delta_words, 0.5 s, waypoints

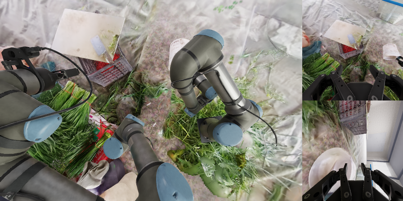R 112 826 357, -54 33 77, -15 -94 30, 50. L -412 434 174, -9 87 48, 99 1 16, 88. Camera 1049, -13 99 12, 99 13 0

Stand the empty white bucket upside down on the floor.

R right 46 up 16 away 9 tipnear 26 cw 22 tipleft 7 close 1
